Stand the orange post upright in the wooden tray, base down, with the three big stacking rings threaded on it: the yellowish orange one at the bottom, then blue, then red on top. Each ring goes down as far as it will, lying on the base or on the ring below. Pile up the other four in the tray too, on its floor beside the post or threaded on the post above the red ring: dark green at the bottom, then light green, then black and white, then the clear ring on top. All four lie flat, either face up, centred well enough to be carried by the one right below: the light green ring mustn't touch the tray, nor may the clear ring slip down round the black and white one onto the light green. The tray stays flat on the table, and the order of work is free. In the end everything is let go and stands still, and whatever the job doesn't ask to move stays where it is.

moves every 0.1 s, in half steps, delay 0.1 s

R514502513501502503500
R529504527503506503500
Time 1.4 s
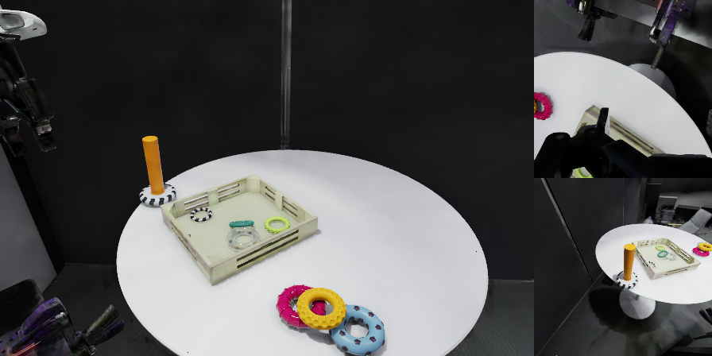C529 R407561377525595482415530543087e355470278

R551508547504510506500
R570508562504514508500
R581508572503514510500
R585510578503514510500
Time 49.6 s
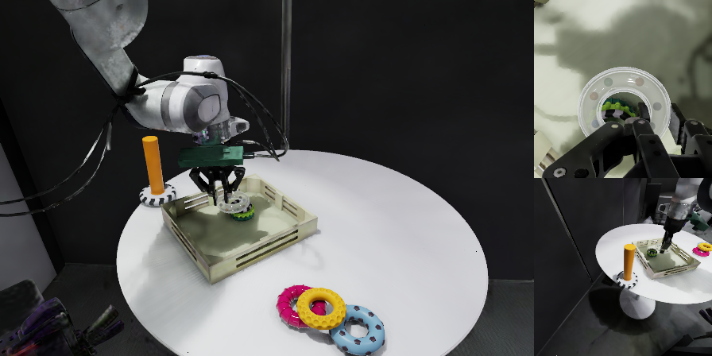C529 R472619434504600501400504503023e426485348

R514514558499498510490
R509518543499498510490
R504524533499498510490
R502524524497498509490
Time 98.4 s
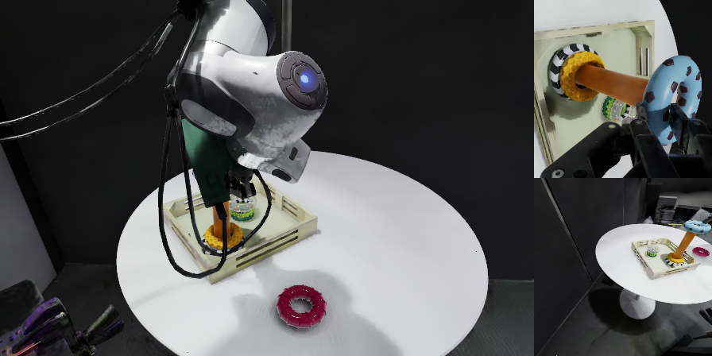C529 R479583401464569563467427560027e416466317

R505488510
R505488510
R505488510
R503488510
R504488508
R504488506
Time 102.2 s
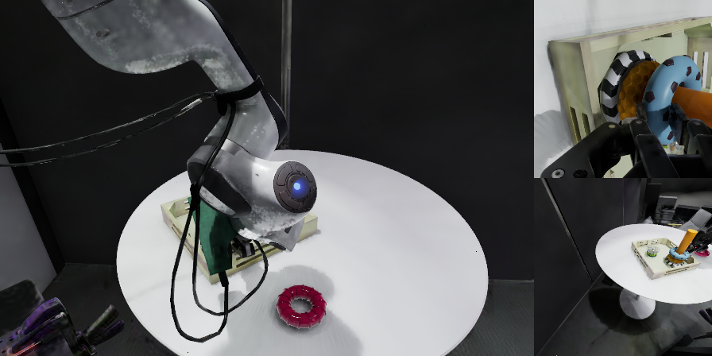C529 R478617402464569563470427562027e437481323

R505516504
R505514504503496497490
R503514503503496497490
R503514503
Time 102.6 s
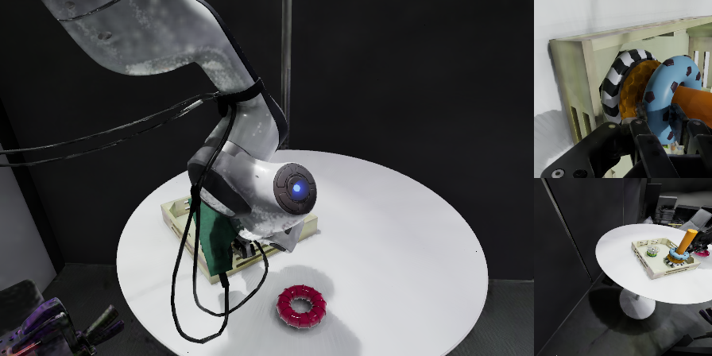C529 R478618403464569563469427561027e437481323

R501512503
R502508501
hold
hold
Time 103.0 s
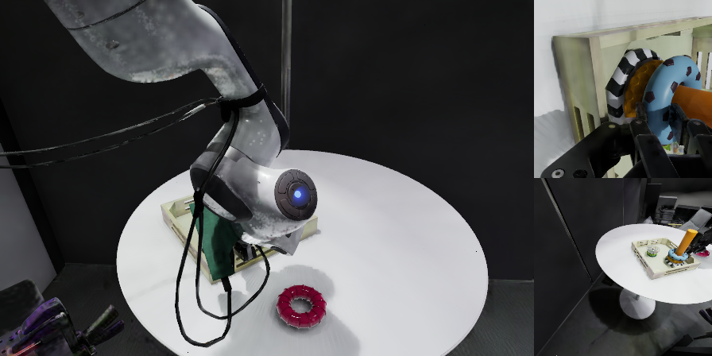C529 R478620403464568564468427560027e439483323

hold
hold
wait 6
R501496496500500500514
R503496492500500500509
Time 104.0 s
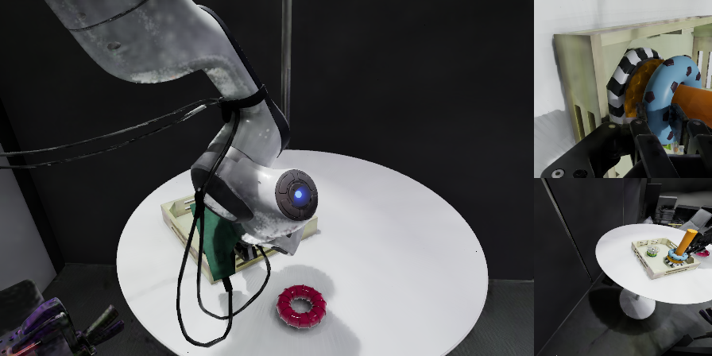C529 R479620403464568564467427560027e439483323

R503496492500500500509
R500496494
R505480485
R512466472
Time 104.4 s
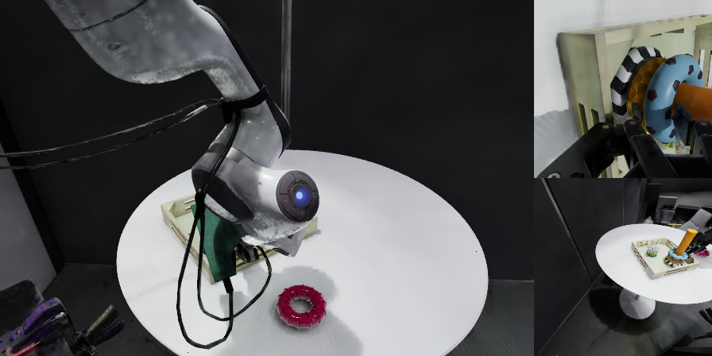C529 R479620402465569564468427560036e439483323

R525456452
R535450434
R539452423
R545468418
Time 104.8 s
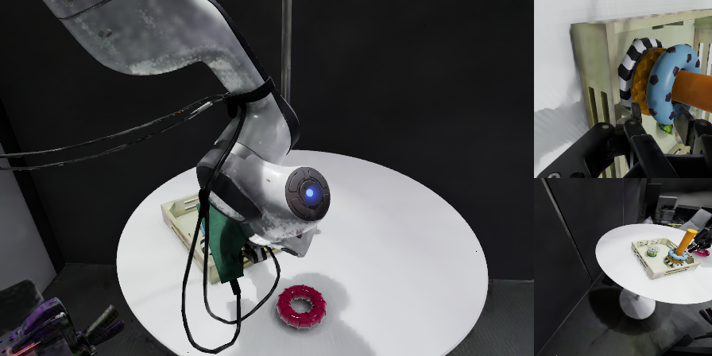C529 R485616397466569564467427560036e438481321

R547484417497496503500
R549498419
R533502440496496505500
R537506443498496506500
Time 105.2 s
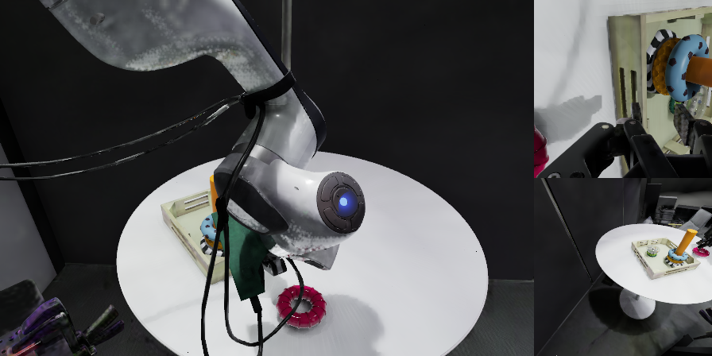C529 R493613385468570564466428561036e438480317

R542512440498496506500
R551516431498496506500
R541516442500496506500
R544516439500496506500
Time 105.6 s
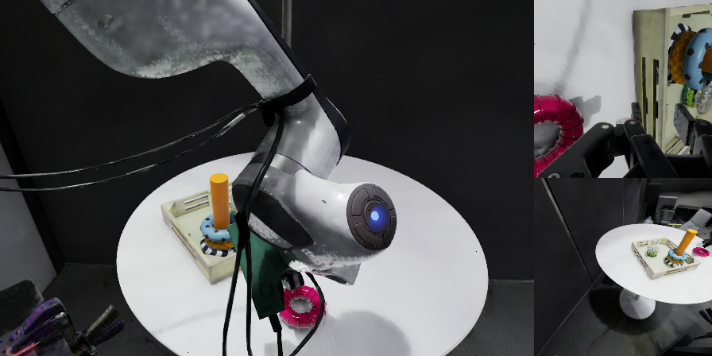C529 R500614377468571563466429562036e440482315

R547518438500494506500
R554518430501494504500
R542516445501494504500
R543518441501494504500
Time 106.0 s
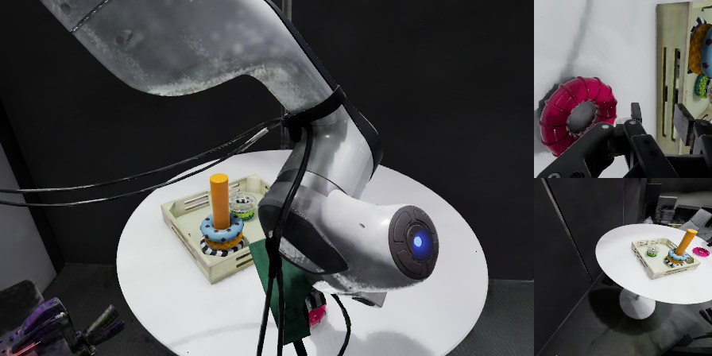C529 R508615368469571563467429562036e444485312

R547518438501494504500
R551518431499492504500
R542518440501494504500
R538518445501494504500
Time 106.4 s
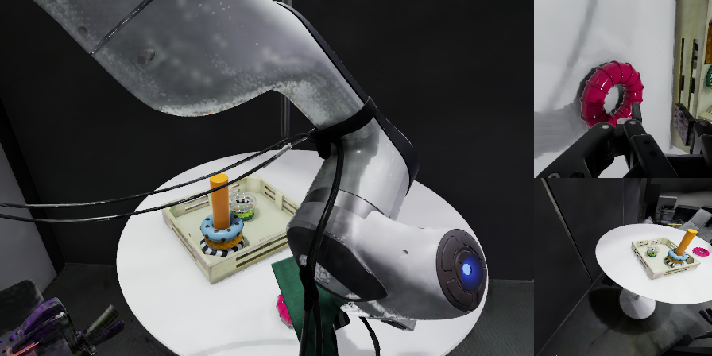C529 R516616360469571563466430563036e447489309

R531518452500494506500
R528516455501492504500
R524514460501494504500
R519514464501494504500
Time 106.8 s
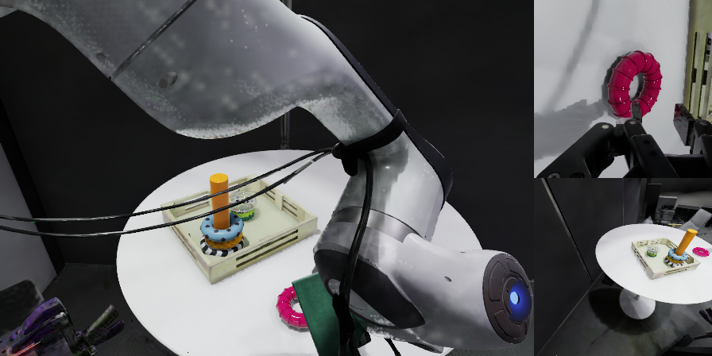C529 R522617354469571563466430563036e451493307

R513512468498494506500
R507512473498494506500
R501516479498494506500
R496520486500494506500
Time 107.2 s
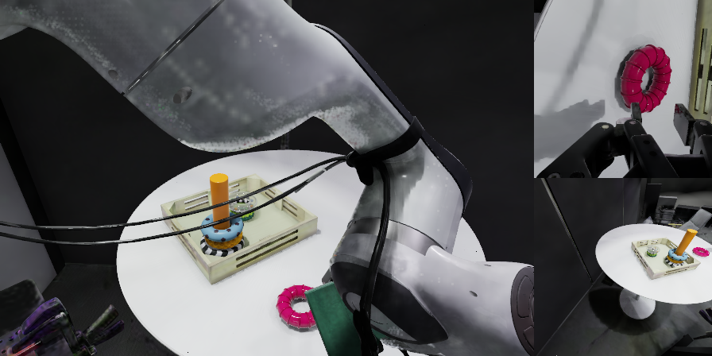C529 R525618351469571563466430563036e452495306

R493526489500494506500
R492526491500494506500
R493522489501494504500
R493516489499494504500
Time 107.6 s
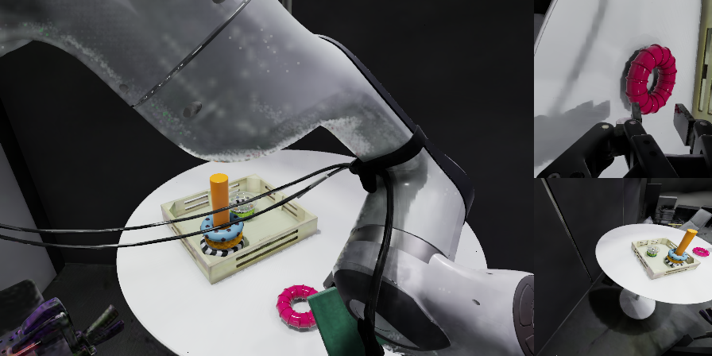C529 R525620351468571563466430563036e453497306

R493510489499494504500
R493508489499494504500
R492508491499496504500
R492508491499496504500
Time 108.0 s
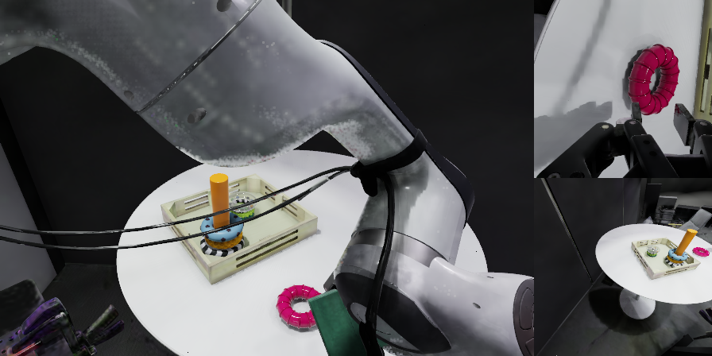C529 R525621351468571562466430563036e454498306

R492506493
R496504494
hold
hold
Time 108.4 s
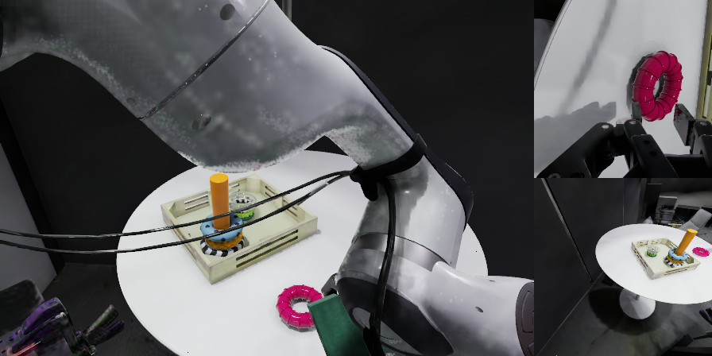C529 R524622350466571561465430562036e454498305

hold
R501496503
R499498504
hold
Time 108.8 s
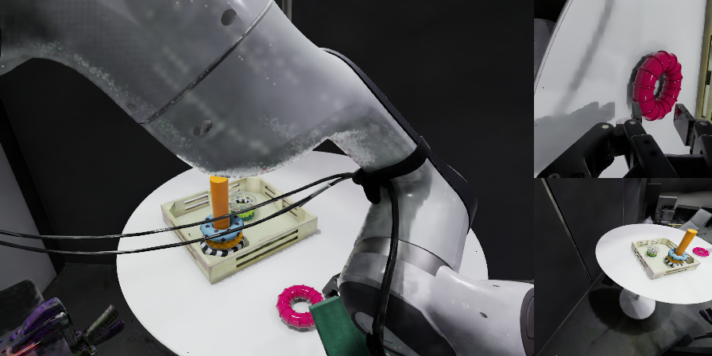C529 R525622350466571562466429562036e454499305

hold
hold
hold
R493510508
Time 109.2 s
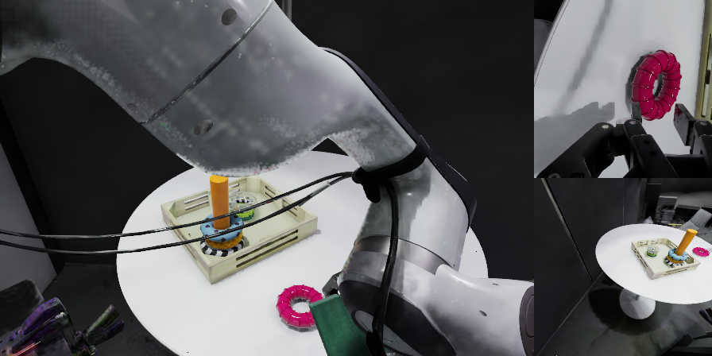C529 R525622350466571562466429562036e455499305

R488522517
R483532526
R481540531
R481544531
R483544532
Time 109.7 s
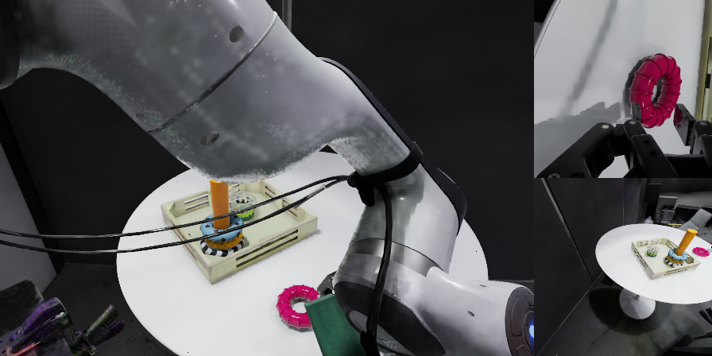C529 R522625353464570562467428561036e455500305

R486538527
R490530522
R494524519499504496500
R497520516499504496500
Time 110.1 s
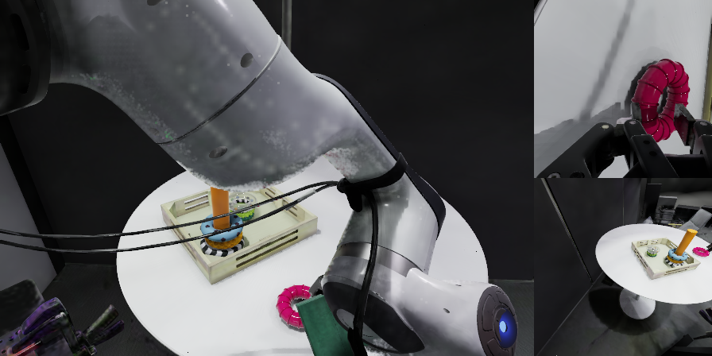C529 R520629357463570561467429562036e456502307

R500516513502504494500
R501512509502504494500
R502516507502504494500
R502520507500504494500
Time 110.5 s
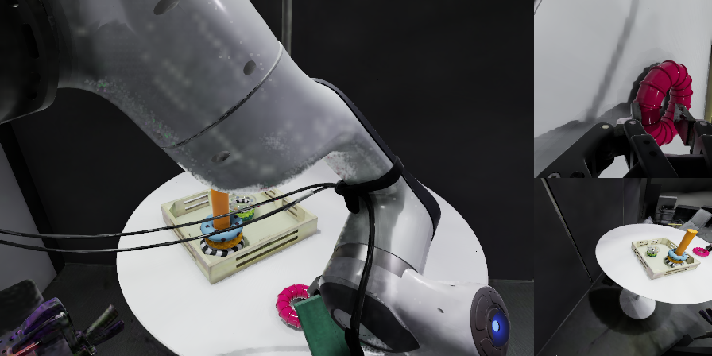C529 R519631357463570561467429562036e457503307

R504520508500504494500
R504518508502504494500
R504514508502504494494
R506512506502504494494
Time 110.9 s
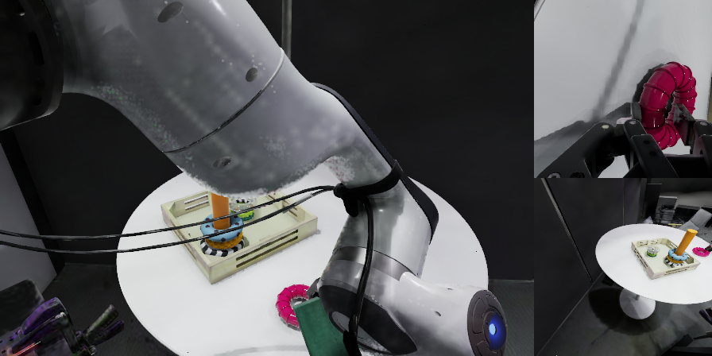C529 R519632357462570561467429562035e457503307

R506510506502504494465
R506510506503504492470
R504490506502502494473
R501474504500502494474
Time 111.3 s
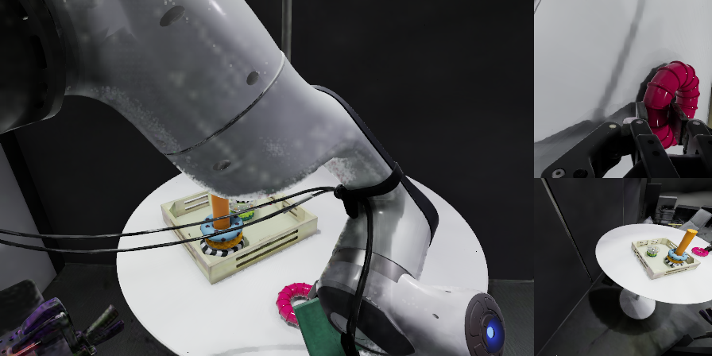C529 R520632358464570562467429562026e457503307

R492436506499500496474
R483398511499500497474
R469364521
R452344530
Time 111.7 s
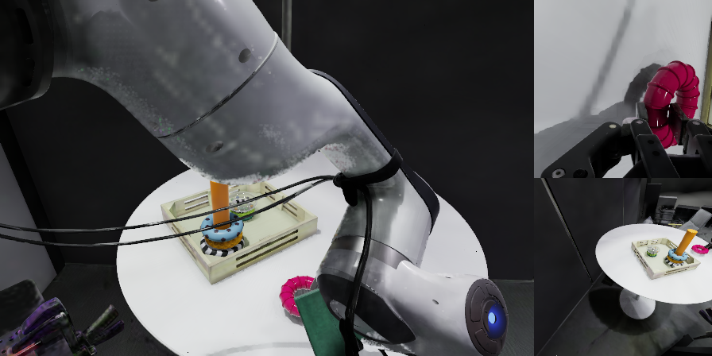C529 R521627360466571562465429562026e455499308

R438338538
R429340539500500506490
R426344538500502506490
R426348536500502506490
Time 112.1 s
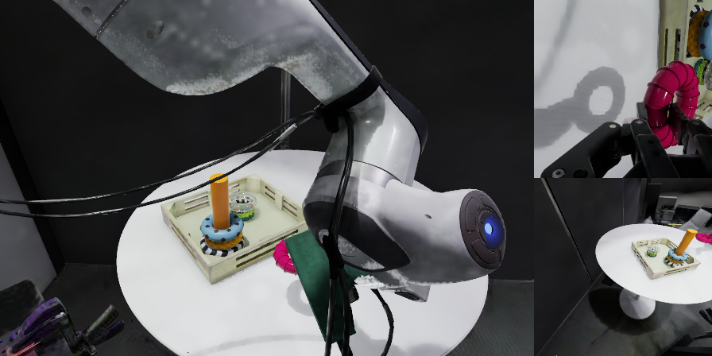C529 R517606367467571562464429561026e445487310

R421354539500502506490
R417360544500502506490
R412392552498502506490
R408424557498502506490
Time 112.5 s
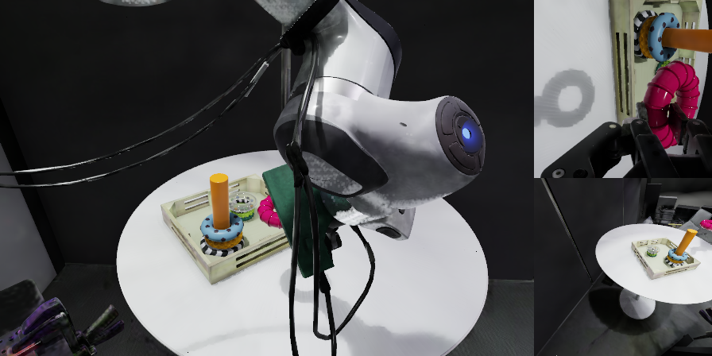C529 R510587374466570563464428560026e434476311

R408450557497502508490
R410472558498502506490
R417484558499504504490
R421490558497506503490
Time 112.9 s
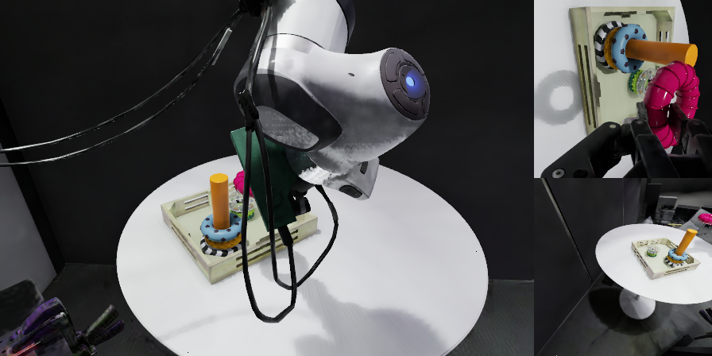C529 R499579385464569563465427559026e425470313

R421490558497506503490
R426488555497506501490
R433488547
R446486534
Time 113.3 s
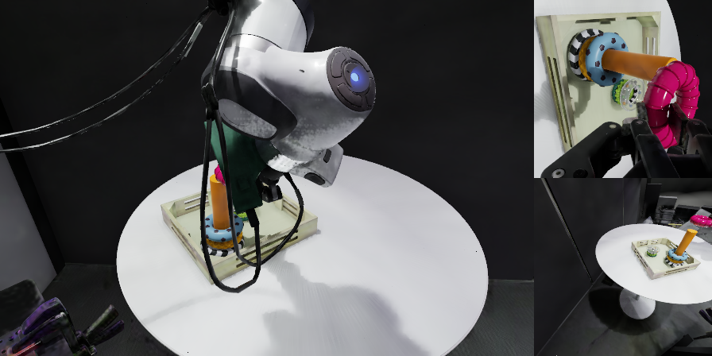C529 R488580395463568564466426559026e420468316

R456490525
R464492519
R469494517
R474494514
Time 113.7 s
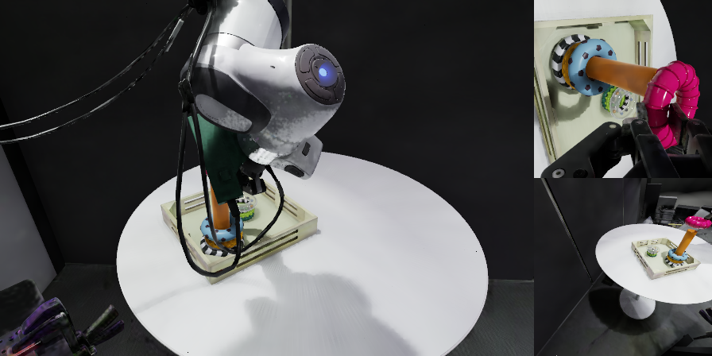C529 R483580400464568564466427559026e417467317

R477492511
R481496506
R486500504
R487504500
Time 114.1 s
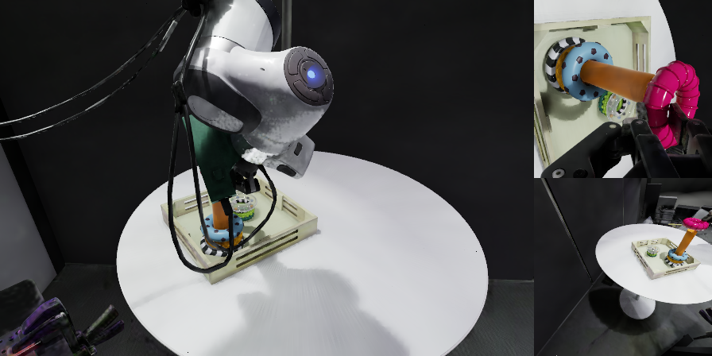C529 R480581402464568564466427559026e416467318

R489504501
R492500499
R494496500
R496494501
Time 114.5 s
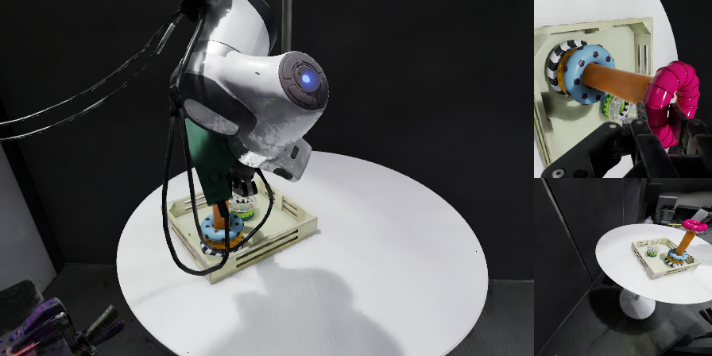C529 R479583402464568564467427560026e416467318

R496492501
R496492501
R496494501
R496494501
R496494499
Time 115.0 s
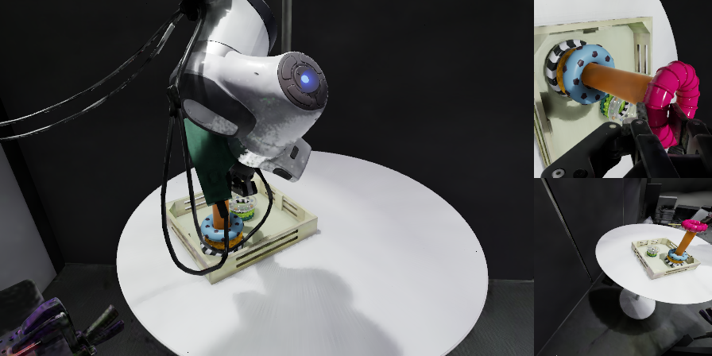C529 R479583403465568564467427560026e416467318

R496494499
R498496499
hold
hold
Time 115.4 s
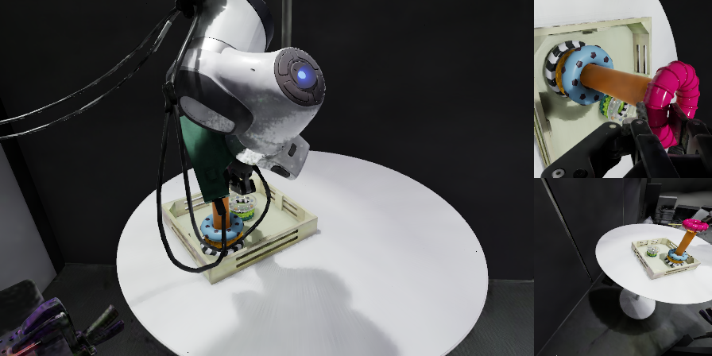C529 R479582403465569564467427560026e415466318

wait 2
R500514500
R498528499
R497540501
R497550503
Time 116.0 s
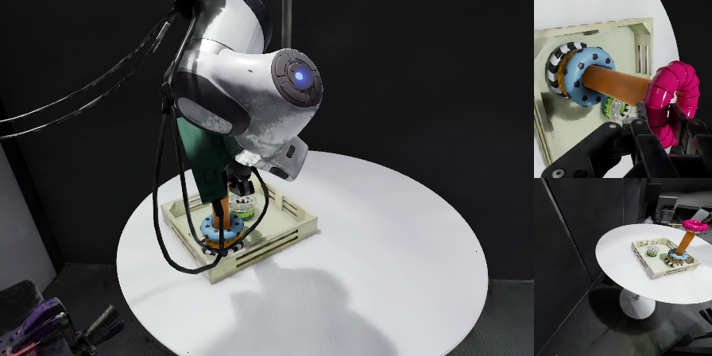C529 R478583402466569564468428561026e415466318

R501560504
R502566505
R502582505504494499490
R504592508504494499490
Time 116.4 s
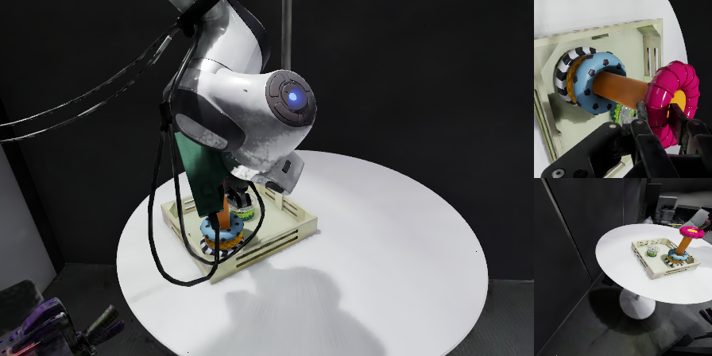C529 R477590402466570563469428563026e418468319

R504592508504494499490
R505570510504494499490
R507558511505494498490
R512548515505494498490
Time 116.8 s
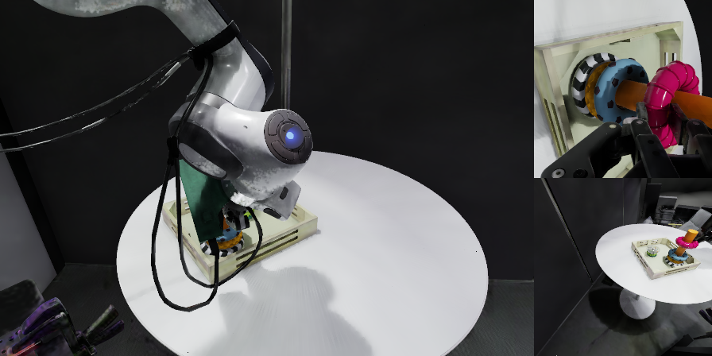C529 R476601401465570562470428563026e424471321

R514544515505496498490
R512542515507496498490
R512534515507494498490
R513532513507494498490
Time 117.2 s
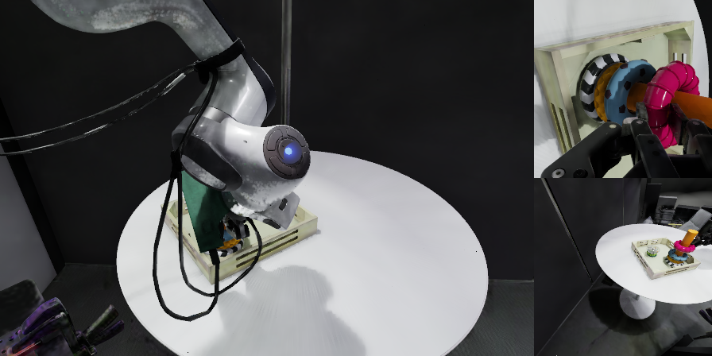C529 R476606401465570562470429563026e428474322

R513528513505494498490
R513530513505494498490
R511530512505496498490
R511532512505496498490
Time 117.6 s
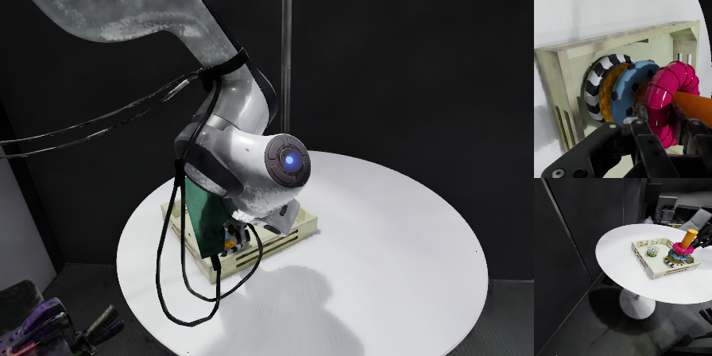C529 R476609401465570562470429563026e430475322

R511528512505494498490
R511522512507494498490
R511516512507494498490
R511512512507494498490
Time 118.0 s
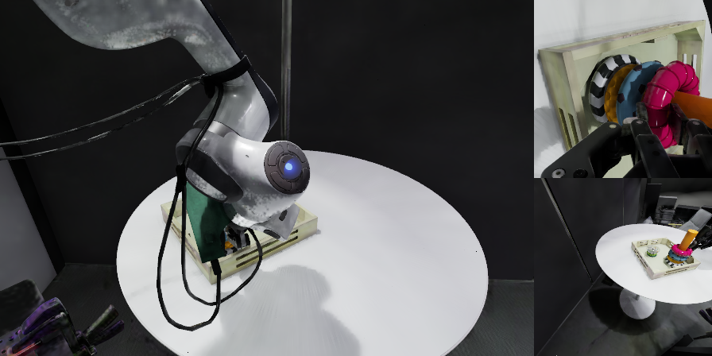C529 R476611402465570562470429563026e431476323

R511512512505496498490
R511510512505496498490
R509510510505496498490
R506508508
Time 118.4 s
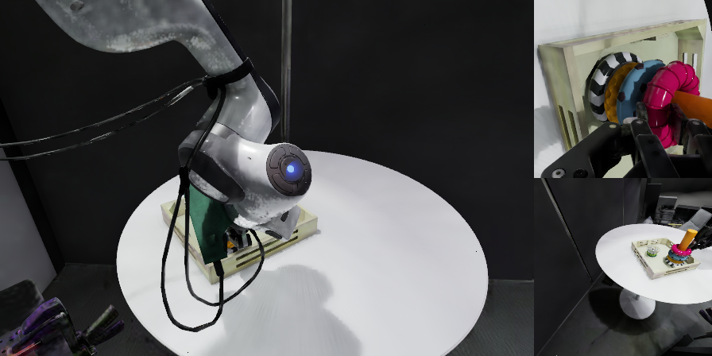C529 R477612402465569563468428562026e432477323

R504504506
hold
hold
hold
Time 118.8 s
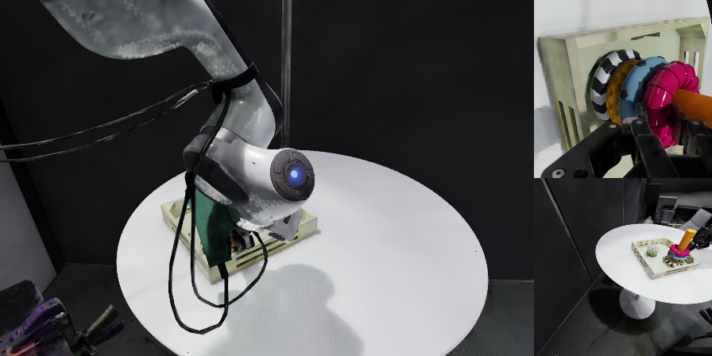C529 R478613403465569563467427560026e434478323

R498496499
R498496499
R498496499
R498496499
R498498499
R497498497
R497498497
R499496496500500500514
R501496492500500500510
R501496492500500500510
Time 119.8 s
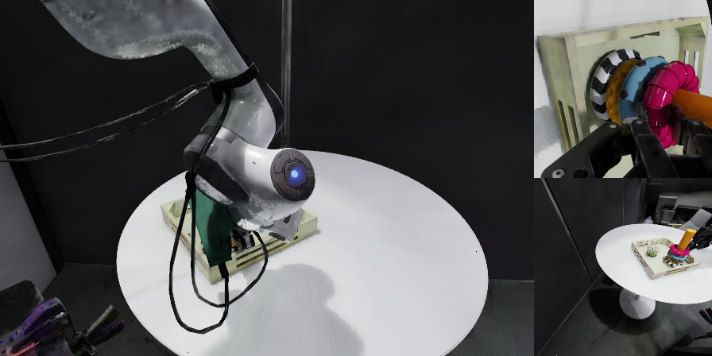C529 R478613403465569563467427560028e434478323

R501496492
R507482479
R515468467
R524434447
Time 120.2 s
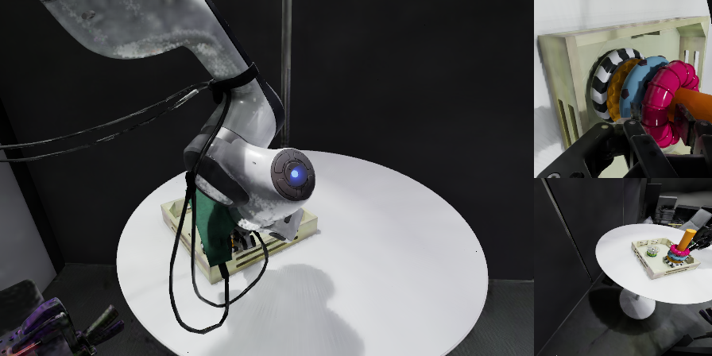C529 R478613403465569564467427560036e433478323

R530402432
R525378433
R516362440
R503382454492500504500
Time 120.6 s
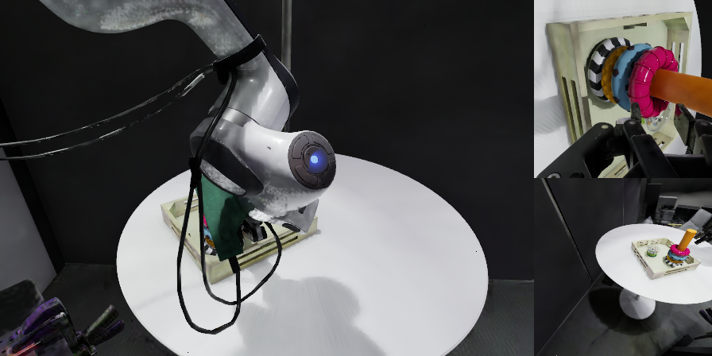C529 R484600397466567566466426558036e428474319

R493408464490500503500
R487450470490500505500
R482482473492498506500
R482502473492498506500
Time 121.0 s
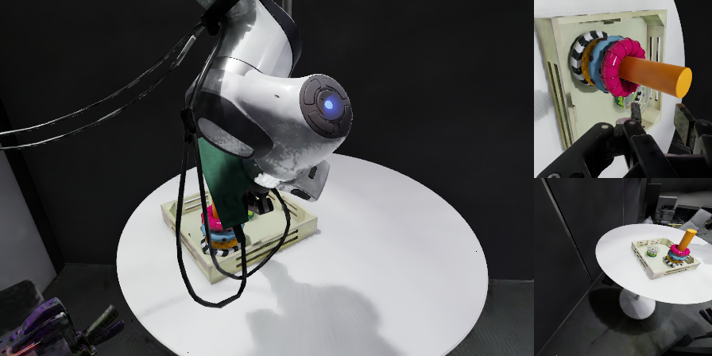C529 R486585395466567566466426558036e420468316

R484508473492500506500
R485508476492500506500
R487506476492500506500
R488504481492500504500
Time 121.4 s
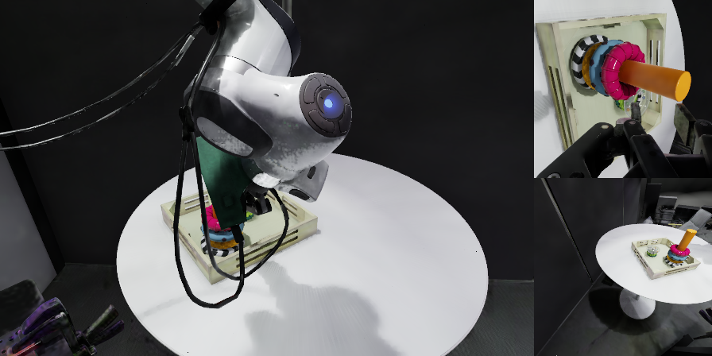C529 R485586394465567565466426558036e420468316

R492500487
R494496492
R497494497
R498496499
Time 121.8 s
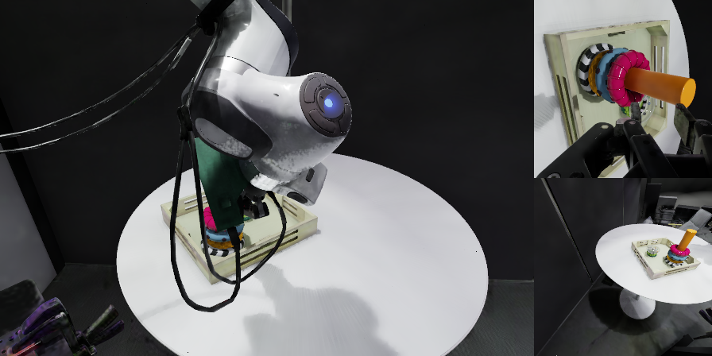C529 R484586392464569563468427560036e419468316

hold
hold
hold
hold
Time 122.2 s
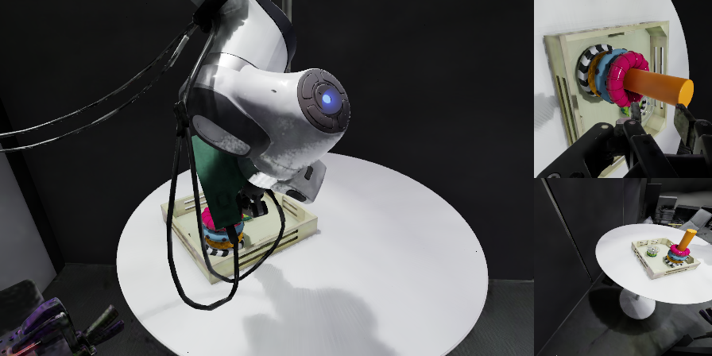C529 R484586391464569563468427561036e418467316

hold
hold
hold
hold
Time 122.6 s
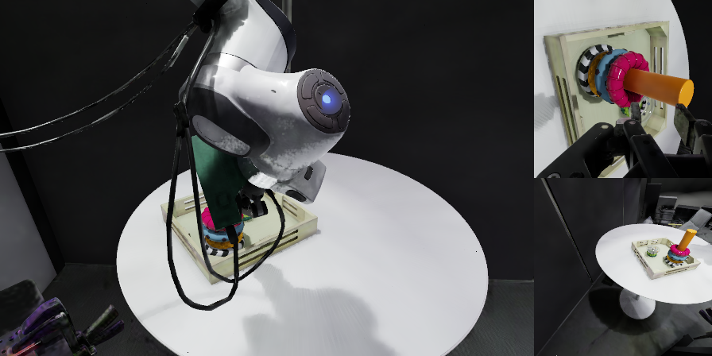C529 R484586391464569563468427561036e418467316

hold
hold
hold
hold
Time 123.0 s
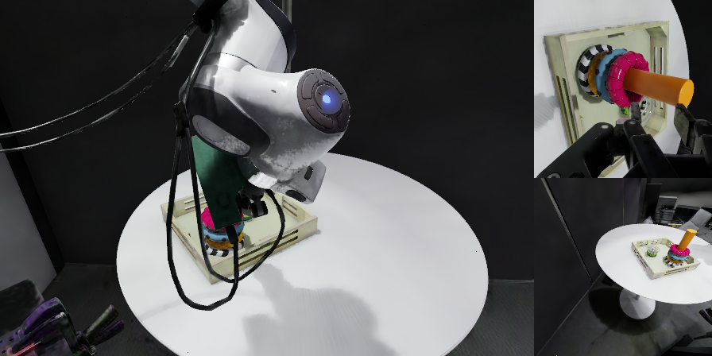C529 R484586391464569563468427561036e418467316

hold
hold
hold
hold
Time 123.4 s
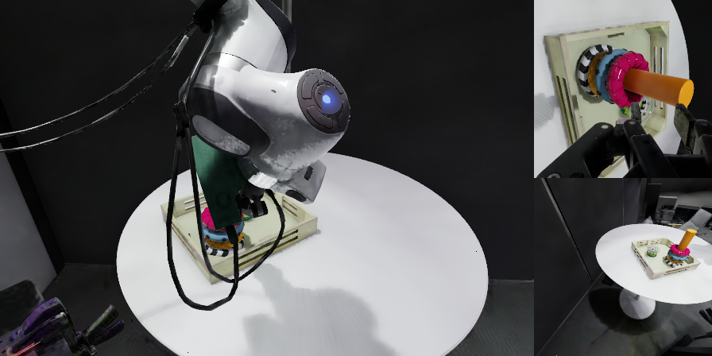C529 R484586391464569563468427561036e418467316

done
